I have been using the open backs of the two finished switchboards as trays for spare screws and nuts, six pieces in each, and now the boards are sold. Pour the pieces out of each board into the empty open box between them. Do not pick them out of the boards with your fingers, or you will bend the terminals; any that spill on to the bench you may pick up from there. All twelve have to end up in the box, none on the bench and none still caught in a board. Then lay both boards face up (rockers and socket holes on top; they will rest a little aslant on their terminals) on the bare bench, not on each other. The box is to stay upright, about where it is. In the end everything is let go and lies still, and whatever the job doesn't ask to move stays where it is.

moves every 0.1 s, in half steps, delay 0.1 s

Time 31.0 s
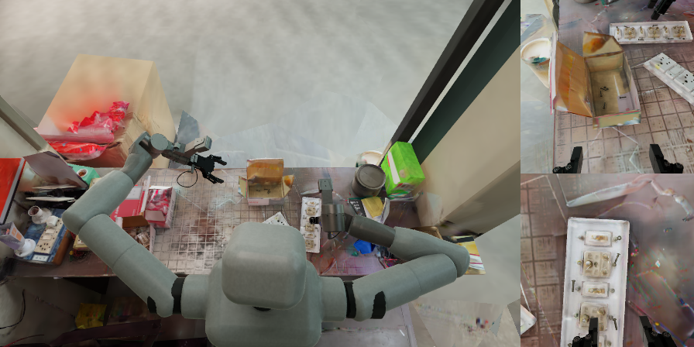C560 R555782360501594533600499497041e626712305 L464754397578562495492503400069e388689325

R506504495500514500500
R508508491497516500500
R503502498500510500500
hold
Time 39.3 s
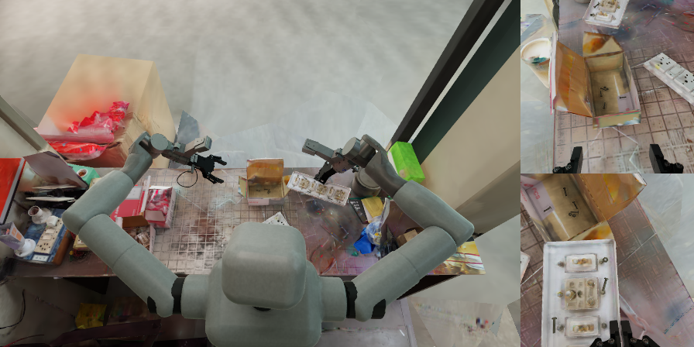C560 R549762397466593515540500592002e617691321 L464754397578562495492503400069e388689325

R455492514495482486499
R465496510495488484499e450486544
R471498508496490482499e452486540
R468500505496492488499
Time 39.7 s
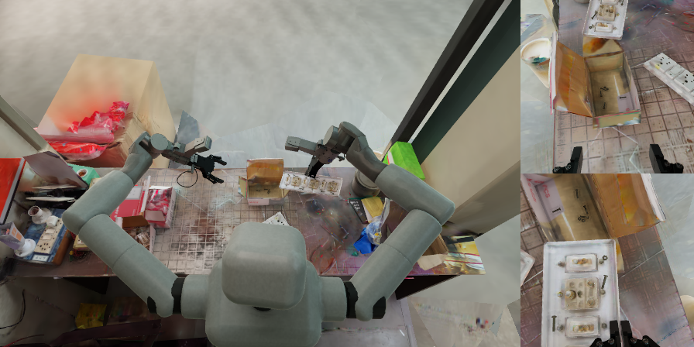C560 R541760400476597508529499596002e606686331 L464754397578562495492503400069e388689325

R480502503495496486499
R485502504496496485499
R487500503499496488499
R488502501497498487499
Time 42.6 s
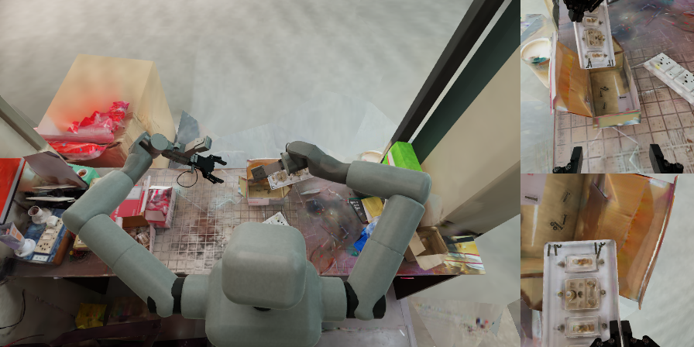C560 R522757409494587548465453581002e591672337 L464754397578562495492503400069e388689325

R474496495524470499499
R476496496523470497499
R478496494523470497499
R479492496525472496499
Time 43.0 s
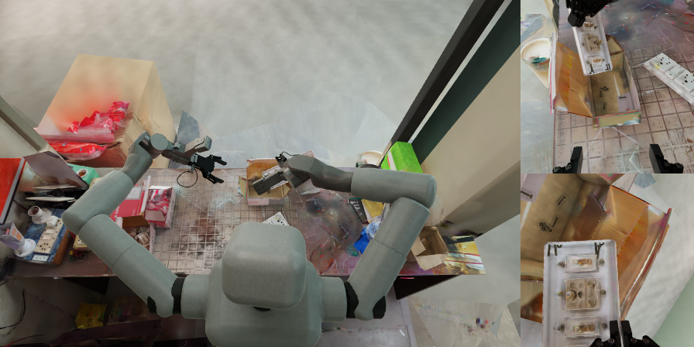C560 R517756409485579560450442564002e594673336 L464754397578562495492503400069e388689325

R480496490523472497499
R479496489523470497499
R483496488523470497499
R483496488524470499499e527520492
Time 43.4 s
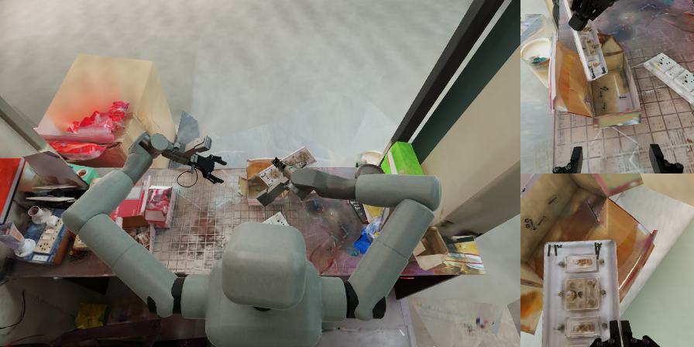C560 R512754408471566570435433536002e597673334 L464754397578562495492503400069e388689325

R483496488524472499499e529528492
R484500482522472498499
R482502481522472498499
R486500483523472497499
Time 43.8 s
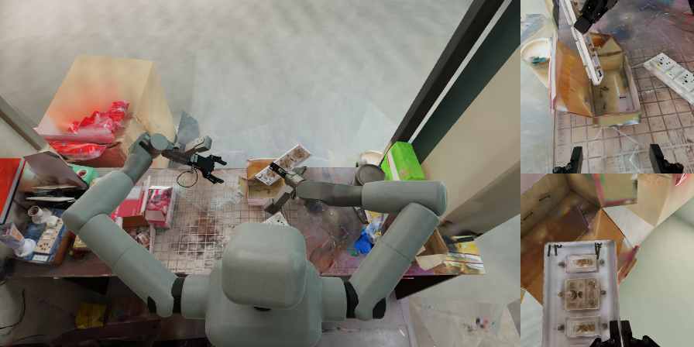C560 R508752406456553573429430508002e602677332 L464754397578562495492503400069e388689325

R486500483523470497499e535538486
R488500481523470500499e541550484
R491502482521474504499
R491502482521472501499
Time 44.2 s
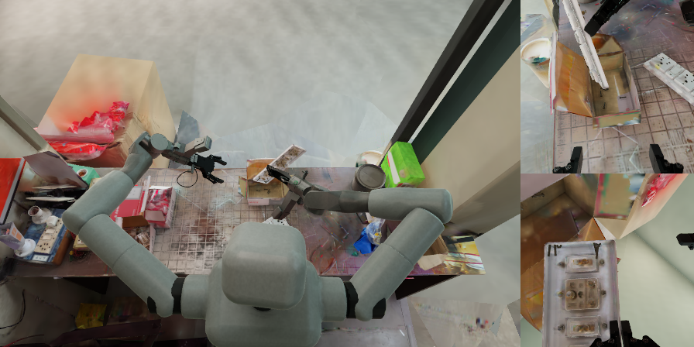C560 R504751402441540570430432479002e607683329 L464754397578562495492503400069e388689325

R494504482521470501499e529542482 L511496501496498495500
R496502482522472503499e534552481 L522492503494498489500
R501504484519474505499 L535492503491496485500
R496502482519472505499 L542490505487494480500
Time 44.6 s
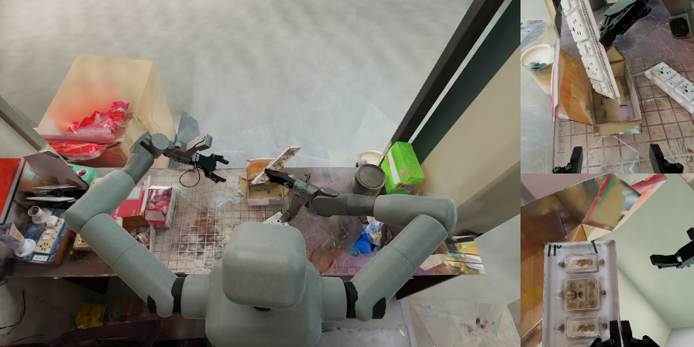C560 R502750398425527561438437452002e612689327 L467752398582557495494500400069e389690326

R501504484522472506499e517544489 L548488506487494477500
R502504483522472508499e517552489 L551488506486494475500
R505504486520474512499 L553486507483494475500
R503504485520472512499 L553488507483496475500
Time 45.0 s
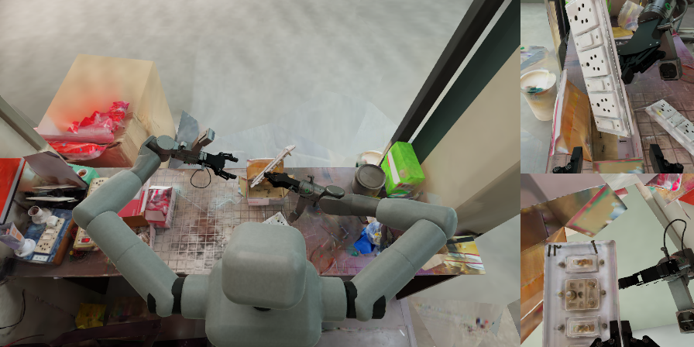C560 R501750394412514546455445430002e614697325 L477749399591542494497491400069e391693330

R505504486521474514499 L553488507483496475500
R505504486522476516499e490548510 L552490505483496475500
R506506485522476518499e486554511 L552490505483496475500
R509506488520478522499 L552490505482498476500
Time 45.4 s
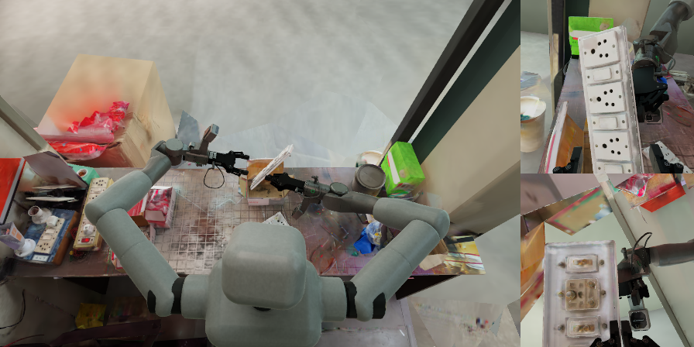C560 R502749391404497528476454414002e612703328 L488745401597523493498479402069e395699334

R505510494510488513499 L532496503489500486500
R502508496506494508499 L528500501491500489500e511532507
R502498493509492511499 L531494504491498485500e509534505
R502502496509494511499 L534496501491498485500
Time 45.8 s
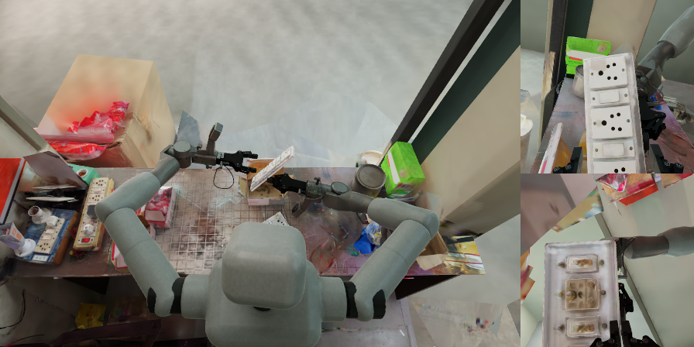C560 R503750389403485518489461408002e609710330 L496743401599511492496471404069e398704337

R500504497506496508499 L521500501493498491500
L516502501495500494500
L516502501496500495500
L517502499496500495500
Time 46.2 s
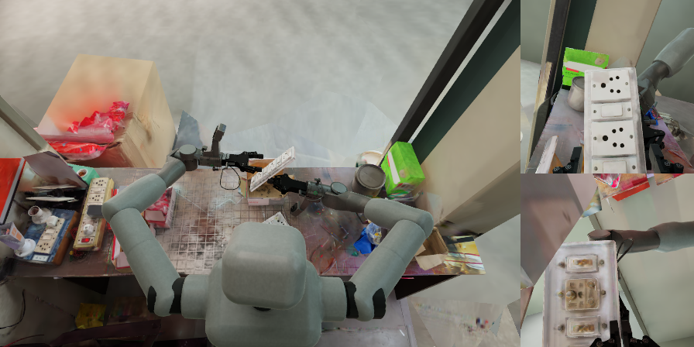C560 R503750388403481515493464407002e607713331 L500743401600504492494467406069e400708338

L516502501496498495500
L514504499496498495500
L513504497496500495500
L513502497
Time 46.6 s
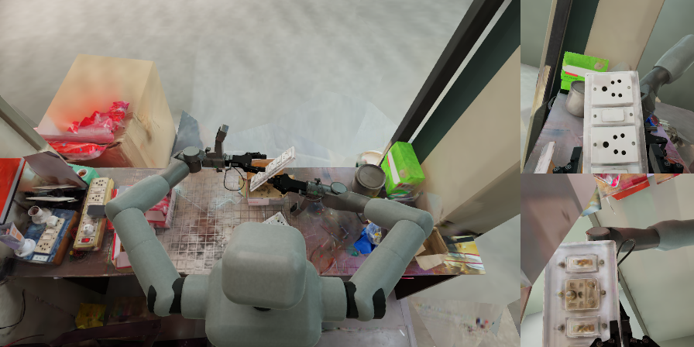C560 R503750388403481515493464407002e607713331 L503743402600501493494465407069e402709339

L506502501e502516499
Le500514497
hold
L497500502
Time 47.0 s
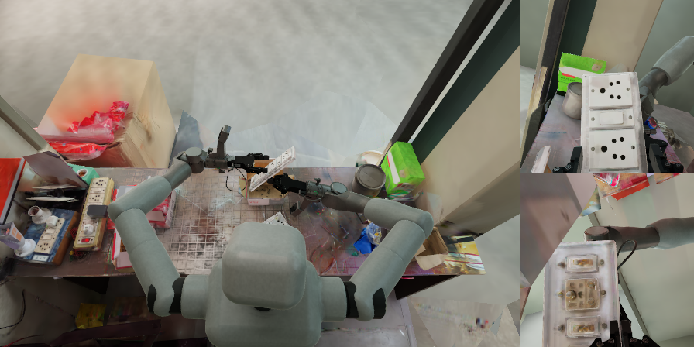C560 R503750388403481515493464407002e607713331 L505743401600499492493464407069e402712339

hold
hold
hold
hold
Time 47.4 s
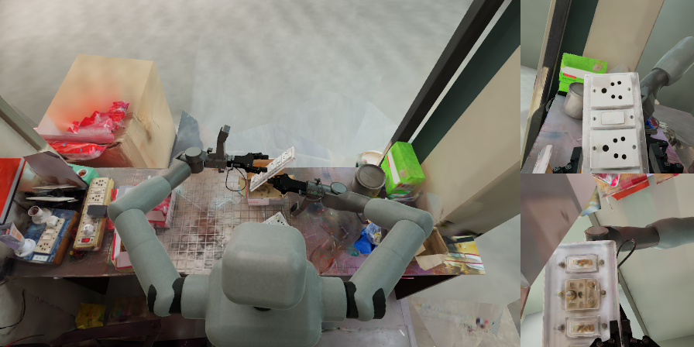C560 R503750388403481515493464407002e607713331 L505743401600499493493464407069e402712339

L504504499499498496500
L509508498498498494500
L510510497
L512506496
L512506499
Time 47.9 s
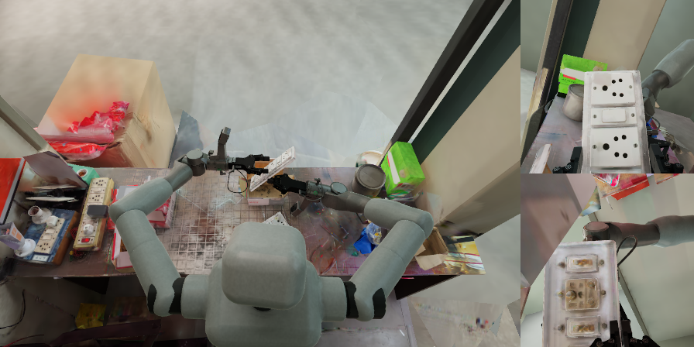C560 R503750388403481515493464407002e607713331 L506745401600497494493463407069e403713339

L509504498
L509506495
L510506497
L512508496
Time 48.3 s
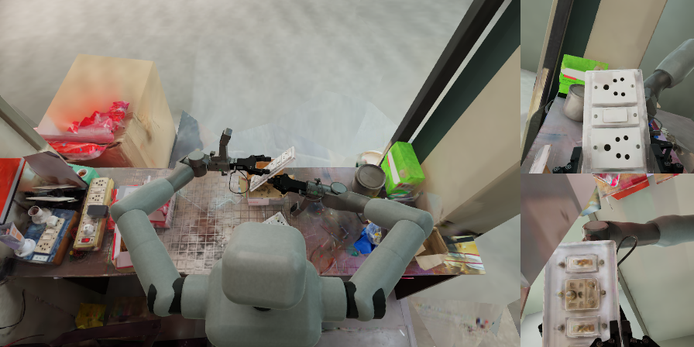C560 R503750388403481515493464407002e607713331 L507746401600497494493463407069e403714339

L512508493
L512510493e500514497
L512510493e502516499
L500500500
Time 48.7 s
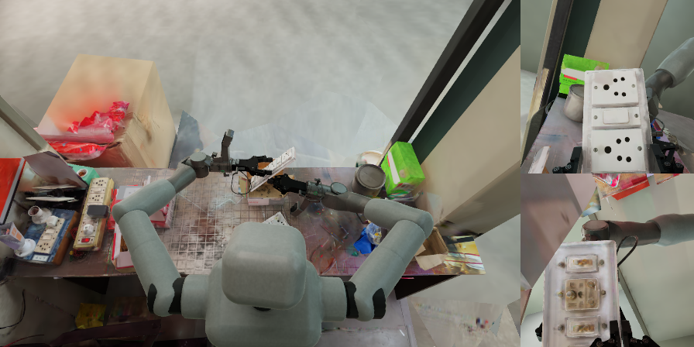C560 R503750388403481515493464407002e607713331 L509747401600496495494464407069e404715339

L500500500500500500500
hold
hold
hold
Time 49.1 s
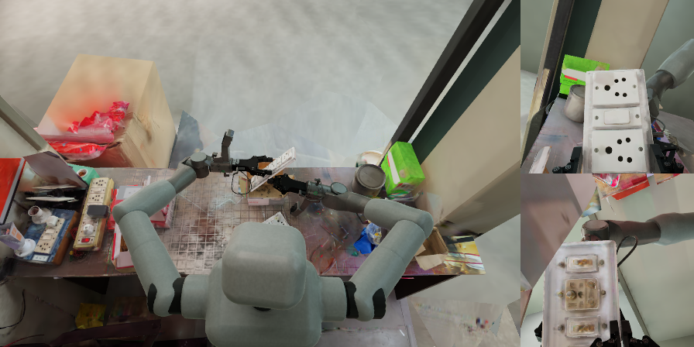C560 R503750388403481515493464407002e607713331 L509747401600496495494463407070e404716339

L502500499500500500470
L500500497500500500470
L502502499500500500481
L500502500500500500485
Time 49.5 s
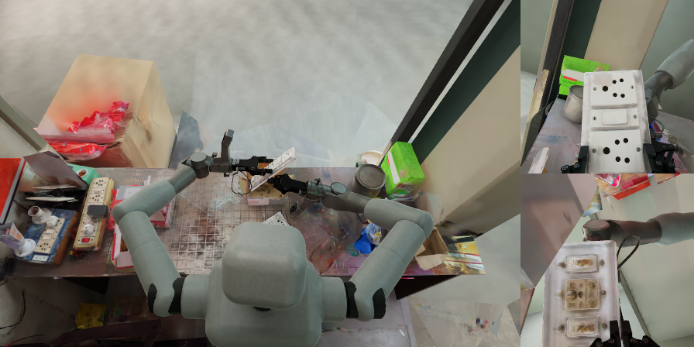C560 R503750389403481515493464407002e607713331 L509746401600496495494464407056e404716339

L500502500500500500485
L500502500500500500485
R502498499500500500514
R503498498500500500508
R512498499500500500505 L498494501
R518498504 L497488500
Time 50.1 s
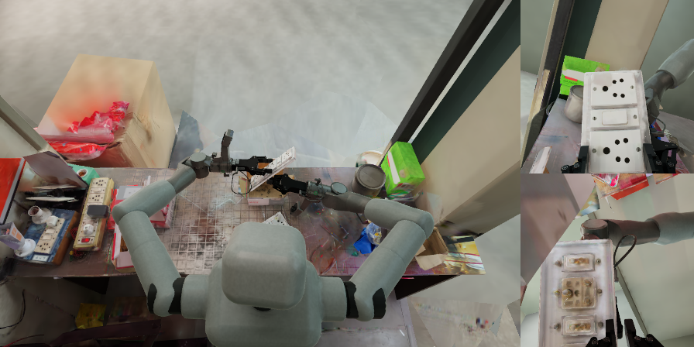C560 R504750388403480514493464407010e608713331 L509746401600496495494464407056e403716339

R532496505 L488474504
R545498506 L482460509
R543488507486502495500 L466452499508500504490
R536476507475502491500 L452452484515502509490
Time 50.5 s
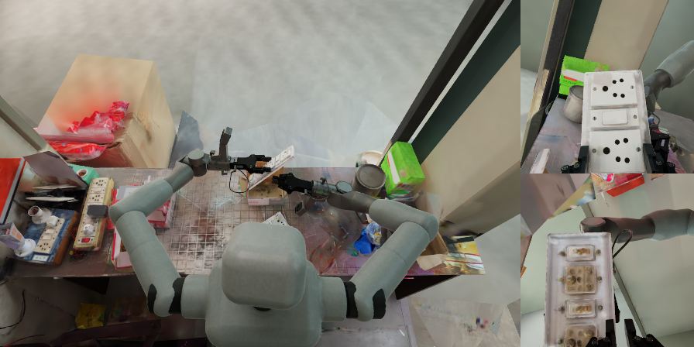C560 R509747388403480513495463407010e610711328 L506743400600498494494464407056e401714337

R525476506473502491540 L438476479519500511490
R521486507473502491540 L433496476520500512490e452488458
R514496505478500492540 L444506477516502511490e462496464
R513498507477502493529 L447504478517502509490
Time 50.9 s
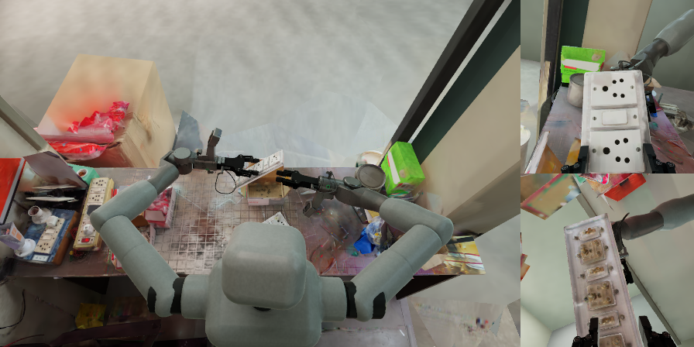C560 R512743388402488516493448415041e615706324 L496741396600507493496474404056e393709332

R513502507473502491517e515490481 L444514473520502512490
R514502505478502492507 L450510481516502511490
R512500506477504493500 L451512480517502512490
R511502507471504492500 L448518472519504515490
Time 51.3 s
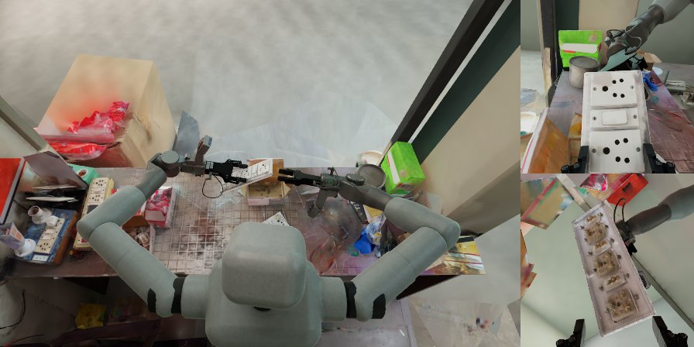C560 R514741389402495517490436424069e617703322 L485745391598517493496485401056e387707325

R511502504477502493500 L456514479514502512490
R512504506477502493500 L458516479517504512490
R512508506470504491500 L451524472522506518490
R509506505478504492500 L461514482515502513490
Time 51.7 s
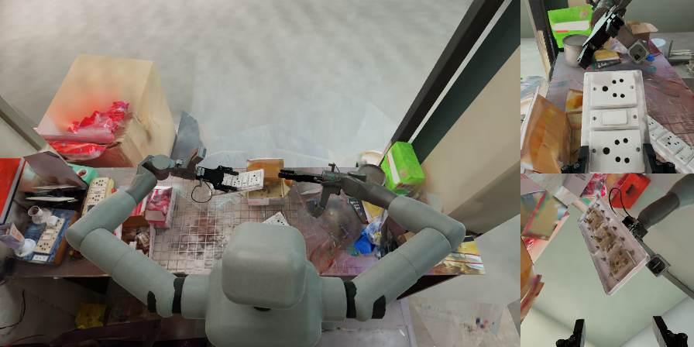C560 R515740390402504518486421440069e619700320 L475751385595531492493499400056e382705318

R509506505479504493500 L465514481514504512490
R512508506470504491500 L458528472522506518490
R511508504479504493500 L467518480514504512490
R509506505479504493500 L471518482514504512490
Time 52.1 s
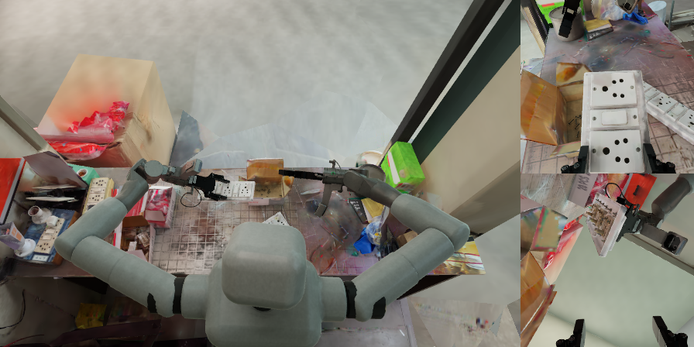C560 R516740390402512518481413454069e619697319 L467758380590543494489509401056e378703312

R511510504467506490500 L463534475520508520490
R511506504479504493500 L472520481513504513490
R511506504482504494500e505502494 L476522483511504511490
R512512506470508491500 L467538477518508519490
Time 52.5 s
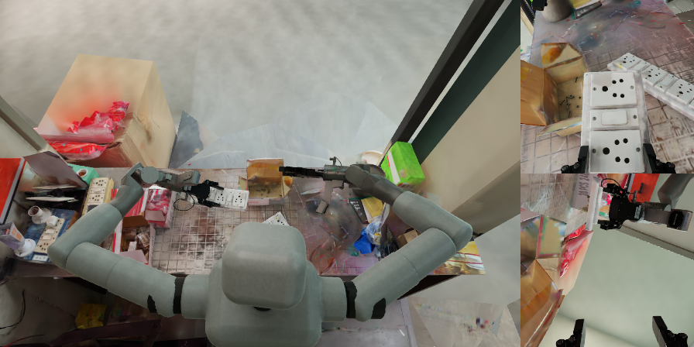C560 R516740391403519518477408469069e619695318 L460764376584554495483518403056e376702307

R509506505478506494500 L474530480511506514490
R510508503482504494500 L482530484510506510490
R511510504475506491500 L479548483514508515490
R511508504477506493500 L478548482508506514490
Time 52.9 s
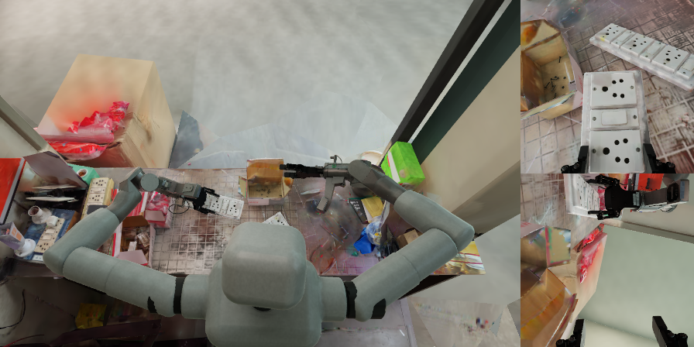C560 R517740391405525518473405484069e620694318 L456771373578563496476524406056e375702303

R511508504479506493500 L488540484506504508490
R511512504479506493500 L491536492505502506490
R508510504482506494500 L494532492504502505490
R507512502485504494500 L496524495
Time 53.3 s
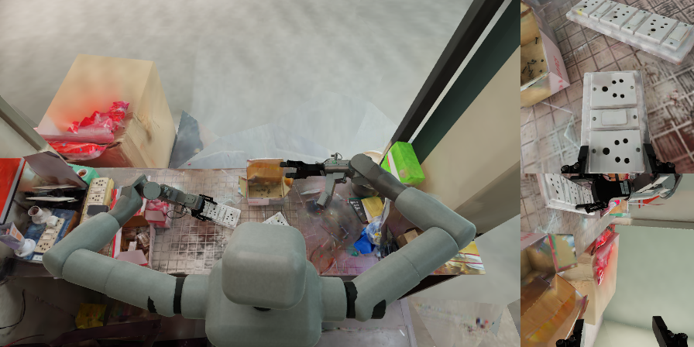C560 R518740392407531517468405501069e619692318 L451782370571570498470527408056e374703302

R507510499491502495500 L499512496
R508510501488504494500 L499512498501502502490
R510510503485506494500 L501512502
R508510501485504494500 L500512500e501512502
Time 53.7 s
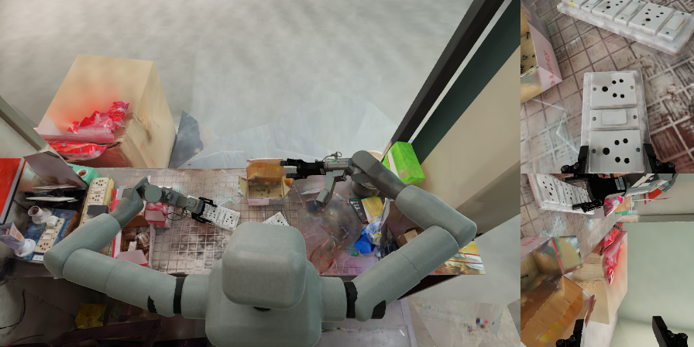C560 R519740393408535517466406509069e619690318 L451786369570571498469528409056e374704302

R507510499486504495500 L500510500e500512500
R508510501488504494500e500504500 L501508502
R510512503488504494500e502506499 L498512501
R507508502488504497500 L498512501
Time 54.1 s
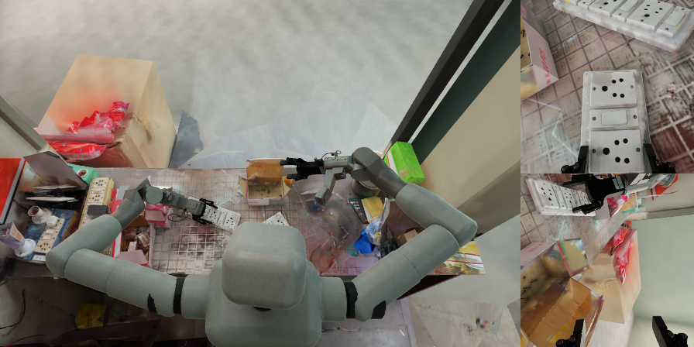C560 R519740393410540516463409519069e618688319 L451789369571571498469528409056e374705303

R508512501493502498500 L498508501
R507510499
R507510499
R507510499
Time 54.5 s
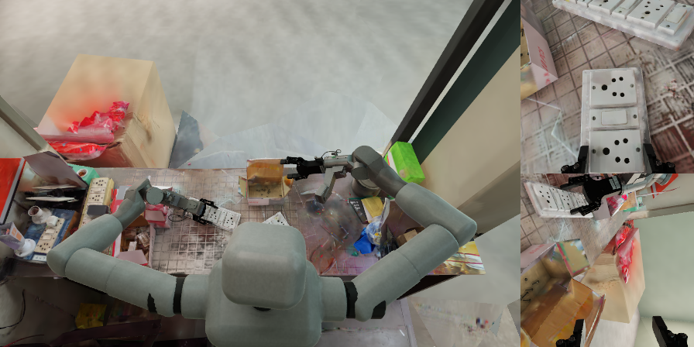C560 R519740393410540515463410523069e618688319 L451789369571571498469529409056e375706303

R507510499
R506510501
R504506499
R502504499
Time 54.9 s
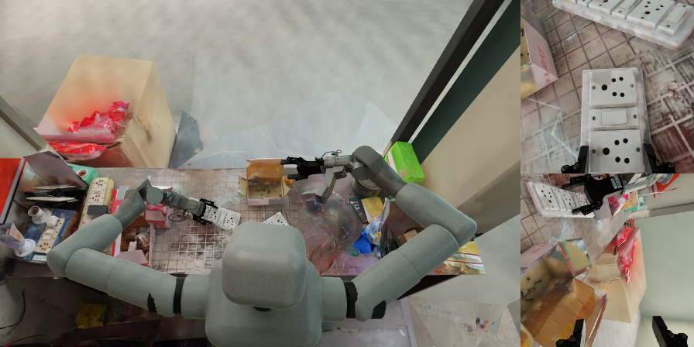C560 R520741393410541515463410523069e618688319 L451789369571571498469529409056e375706303

hold
hold
hold
R501500502493504498500 L497502500498500501515
R502502503486506495500 L497502500498500501515
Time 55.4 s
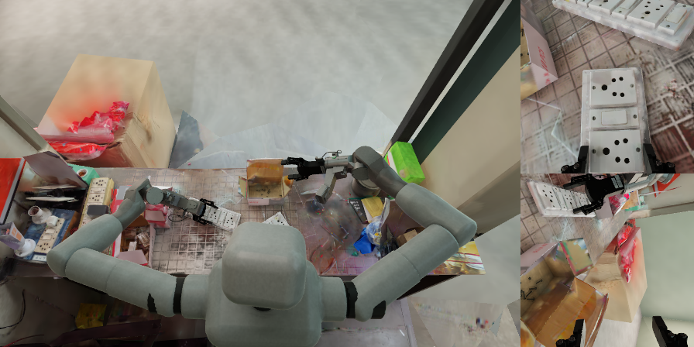C560 R520741393410541515463410523069e618688319 L451789369571571498469529409056e375706303

R502498503479508493500 L497498500498500501512
R504496505475510491500 L500494500
R506496508474512490500e494490505 L500478500
R506498508471512489500e495496506 L501464502
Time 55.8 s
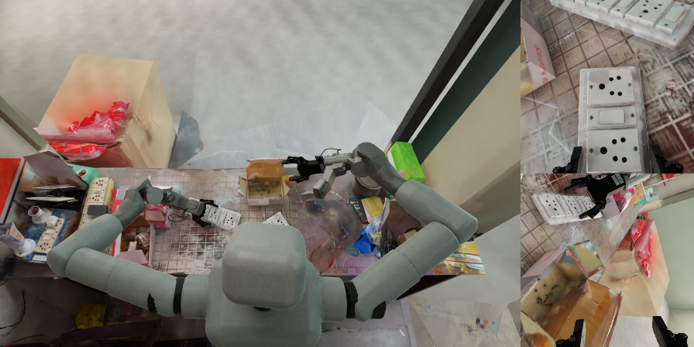C560 R521742393414549513460419542069e616685320 L451789368570571497468527409069e375706303

R503496508471514492500 L496454505
R505498509471516489500 L494452505
R506496508473516488500 L482442506
R506496508476514488500e493498508 L476436506
